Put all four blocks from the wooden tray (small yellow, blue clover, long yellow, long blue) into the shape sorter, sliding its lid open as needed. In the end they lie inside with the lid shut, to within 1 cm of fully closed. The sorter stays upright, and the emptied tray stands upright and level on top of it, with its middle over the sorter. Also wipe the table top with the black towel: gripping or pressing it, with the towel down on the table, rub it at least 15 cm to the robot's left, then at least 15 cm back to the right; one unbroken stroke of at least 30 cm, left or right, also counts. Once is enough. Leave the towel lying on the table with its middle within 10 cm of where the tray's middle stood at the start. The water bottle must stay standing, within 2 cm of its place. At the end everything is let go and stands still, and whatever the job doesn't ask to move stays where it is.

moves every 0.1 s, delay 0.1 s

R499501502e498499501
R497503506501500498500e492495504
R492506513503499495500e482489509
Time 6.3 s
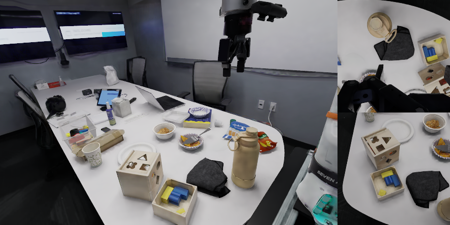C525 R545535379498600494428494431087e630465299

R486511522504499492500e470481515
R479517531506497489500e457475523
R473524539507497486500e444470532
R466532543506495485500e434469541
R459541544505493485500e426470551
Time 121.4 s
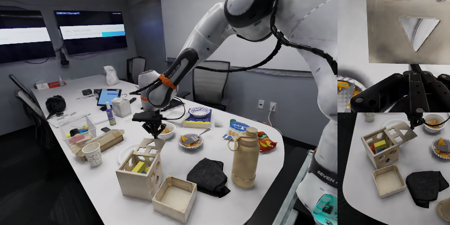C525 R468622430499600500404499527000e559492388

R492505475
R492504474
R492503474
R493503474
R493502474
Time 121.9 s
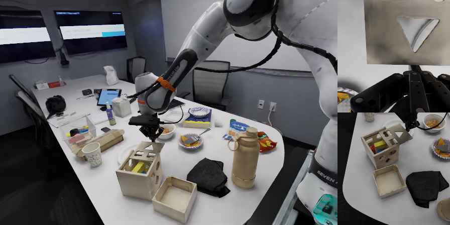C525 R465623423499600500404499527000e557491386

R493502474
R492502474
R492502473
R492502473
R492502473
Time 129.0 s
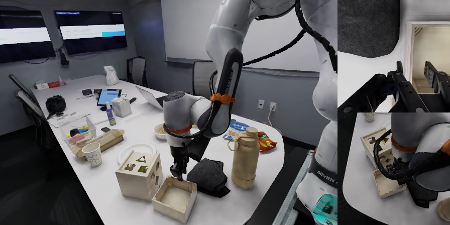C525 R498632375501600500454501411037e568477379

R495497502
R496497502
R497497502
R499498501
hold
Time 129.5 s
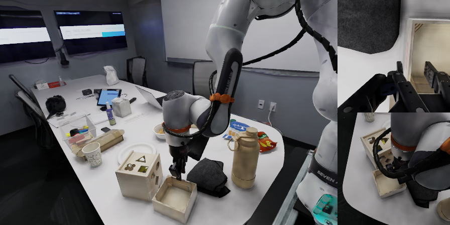C525 R497631375500600500456500410037e568477379

hold
R502500501
hold
hold
R502500499
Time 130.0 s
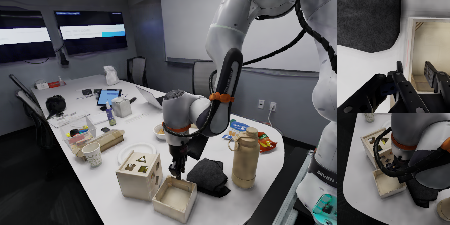C525 R497631376499600500456500410037e568477380

R501501498
R502501498
R502501499
R502501499
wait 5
R500510499
R500518499
R500522500
R498525500
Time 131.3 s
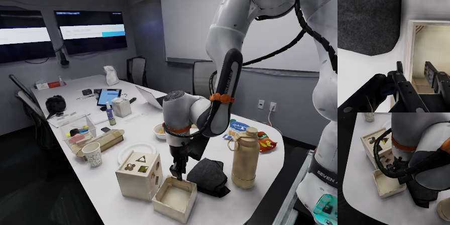C525 R499633375502600500456501410037e568478380

R494525501
R491523502
R490521501500501503500
R490519501500502503500
R491518501500502504500
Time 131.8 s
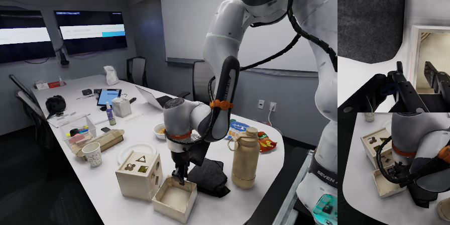C525 R500639375503600500456501410037e565482382

R491517501500501504500
R492517501500501503500
R492514500500501503500
R492511500501501503500
R492509500501501503500
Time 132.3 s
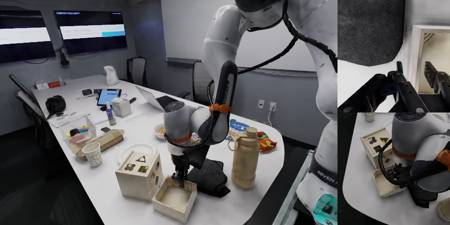C525 R499642375503600499456501410037e563484384

R492508501501501503500
R493507501500501503500
R493507501500501503500
R495507500500501503500
R496506500
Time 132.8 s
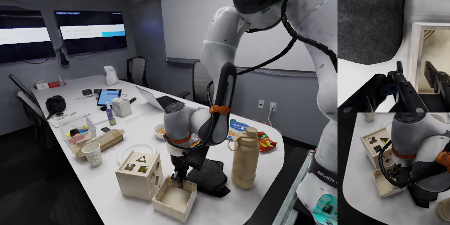C525 R498643376501600500456500410037e562485384

R498503499
hold
hold
R500498501
R501498501
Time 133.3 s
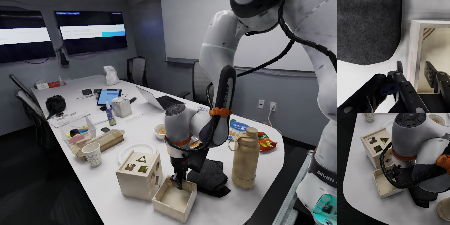C525 R497644376500600500455500410037e561486384

R501498501
R501498500
R501498500
R501498500
R501498500
R501498500
R501498500
R501498500
R501498500
R501499500
hold
R502499499
R502500499
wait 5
R500500500500500500464
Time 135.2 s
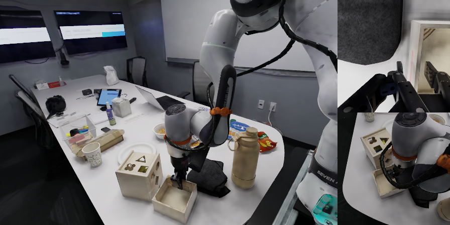C525 R498644375500600500456500410037e561486384

R500500500500500500464
R500500500500500500466
R500500500500500500476
R500500500500500500485
R500500500500500500493
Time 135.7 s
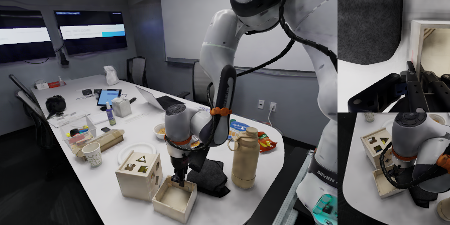C525 R498644375500600500456500410006e562485384

R500500500500500500494
R500500500500500500494
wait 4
R500485500
R500470500
R501451500500501499495
R505438501500501497495
R509429501500501495495
R513426500500501494495
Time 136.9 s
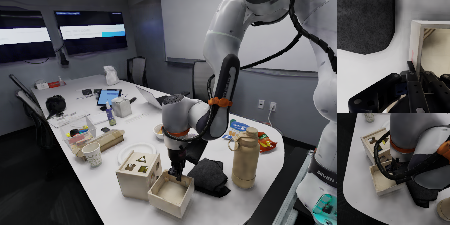C525 R495630374499600499453498412006e569477379

R514426500499501494495
R513428500499501494495
R501436509500501495495
R488443517500501496495
R473461523500501499495
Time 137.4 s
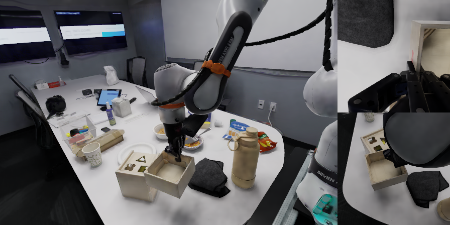C525 R497606375506600499450502413006e579464367

R460475526499502501495
R459487523497501502495
R456496522496502503495
R452502523496502503495
R455504522496502503495
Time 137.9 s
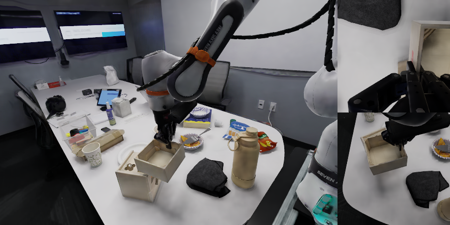C525 R486599384504600502449504414006e577464366

R453506523497503502495
R454507523497503502495
R456506523497503502495
R466506516497502501495
R470506515497502501495
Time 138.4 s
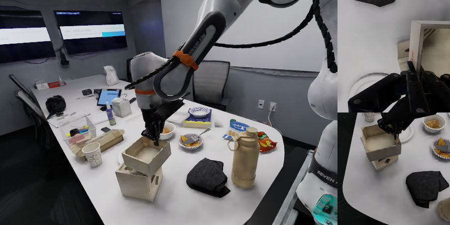C525 R473600391501600501447502415006e572471374

R474506514498502500495
R476505514498503500495
R478505512498502500495
R480505511
R483505510
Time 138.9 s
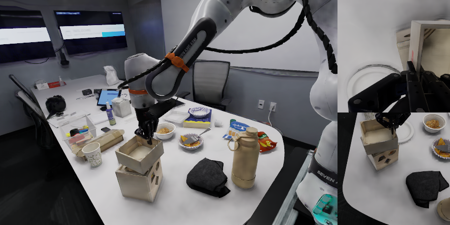C525 R467601394500600501446501416006e569475378

R484505510498502500495
R485505510
R485506509
R488506508
R490505506
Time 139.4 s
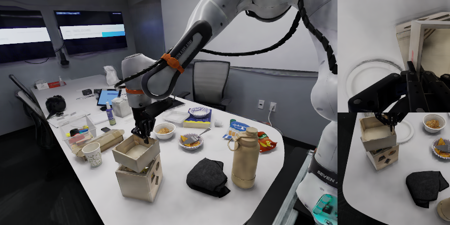C525 R464601396499600501446501416006e567477379

R493505505
R494505504
R495505504
R495505504
R495504503
